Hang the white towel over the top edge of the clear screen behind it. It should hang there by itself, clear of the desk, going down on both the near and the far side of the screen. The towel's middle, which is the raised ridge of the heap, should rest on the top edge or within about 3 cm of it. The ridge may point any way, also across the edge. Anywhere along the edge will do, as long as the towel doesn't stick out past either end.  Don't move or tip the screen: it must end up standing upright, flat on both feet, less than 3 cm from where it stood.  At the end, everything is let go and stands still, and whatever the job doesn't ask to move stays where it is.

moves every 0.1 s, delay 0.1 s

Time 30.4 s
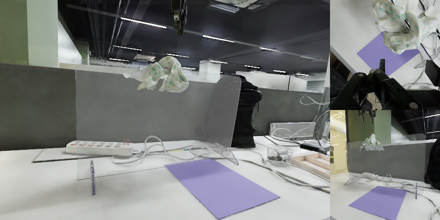C506 R508452392502600507525492597064e567396285

R504500483497501502500
R504499484497500502500
R503499483497500502500
R502499485497500502500
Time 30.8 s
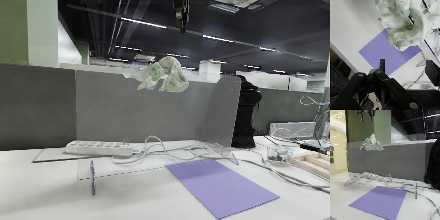C506 R509452390502600507525493597064e568395282

R501500487497500502500
R500500490497500502500
R499501491497501502500
R499501492497501502500
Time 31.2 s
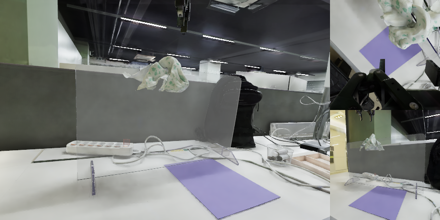C506 R510451388502600507525493597064e568395280

R498501492497501502500
R499501494
R500500495
R500500497
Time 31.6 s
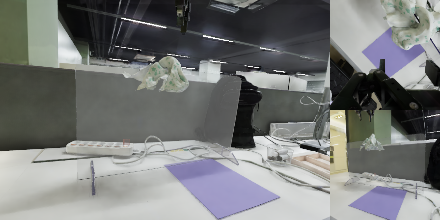C506 R510452387501600505525495597064e568395280

hold
hold
hold
hold
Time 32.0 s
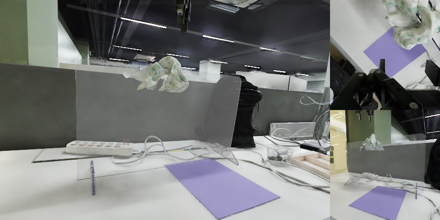C506 R510452386501600504526496597064e568395280

hold
hold
hold
hold
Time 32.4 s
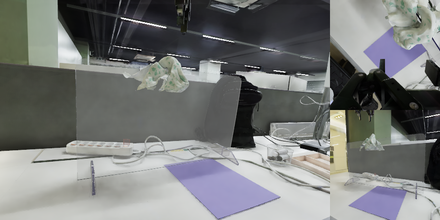C506 R510452386501600504526496597064e568395280

hold
hold
hold
hold
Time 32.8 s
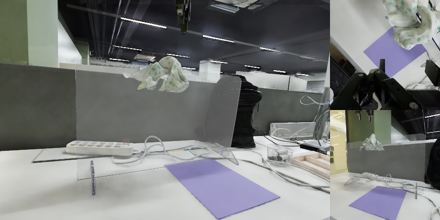C506 R510452386501600504526496597064e568395280

hold
hold
hold
hold
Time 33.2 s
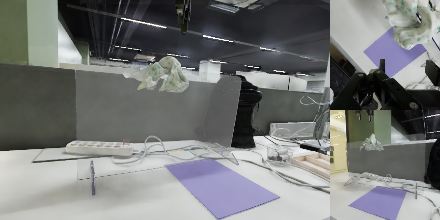C506 R510452386501600504526496597064e568395280

done
